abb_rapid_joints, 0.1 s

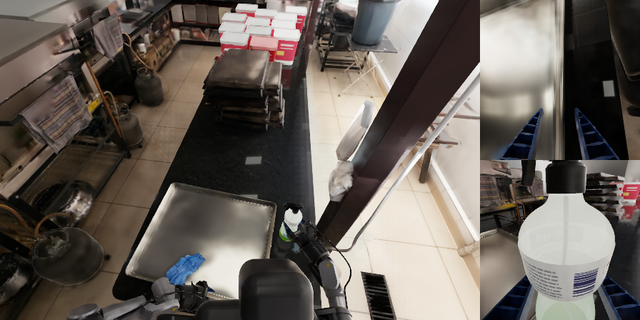R joints 0 -24 -7 -105 97 -28 31, 495 -229 186, 90 41 -15, 41 -91 0, 67. L joints -12 79 -56 -130 -125 -26 -33, 203 156 33, 17 -56 -81, -91 22 -35, 39. Camera -61 57 1240, 67 -3 -74, -3 -100 2
T_ROB_R: MoveAbsJ [0.5,-24.3,-6.6,-104.8,97.3,-28.2,30.7], vmax, fine, tool0;
T_ROB_R: g_MoveTo 66.7;
T_ROB_L: MoveAbsJ [-11.7,78.8,-56.0,-129.7,-125.0,-26.4,-33.2], vmax, fine, tool0;
T_ROB_L: g_MoveTo 39.1;

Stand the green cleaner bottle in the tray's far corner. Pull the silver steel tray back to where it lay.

T_ROB_R: MoveAbsJ [-8.1,-21.7,-2.3,-99.3,105.5,-26.7,35.5], vmax, fine, tool0;
T_ROB_R: g_MoveTo 26.9;
T_ROB_L: MoveAbsJ [-11.4,82.3,-55.9,-131.4,-122.9,-25.1,-32.7], vmax, fine, tool0;
T_ROB_L: g_MoveTo 39.8;
